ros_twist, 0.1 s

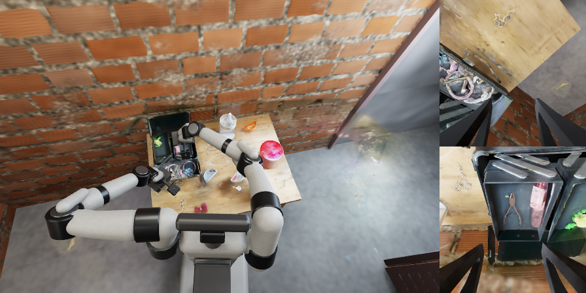R 521 179 243, 40 11 -91, -22 97 2, 63. L 274 257 226, 3 4 -100, -83 55 -1, 47. Camera -134 -14 1267, 52 0 -85, 3 -100 1

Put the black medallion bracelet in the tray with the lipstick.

right_twist: {linear: {x: -0.089, y: -0.218, z: 0.123}, angular: {x: 0.11, y: -0.10, z: -0.33}}
right_gripper: {position: 0.070}
left_twist: {linear: {x: -0.017, y: -0.084, z: -0.168}, angular: {x: 0.09, y: -0.04, z: -1.08}}
left_gripper: {position: 0.048}
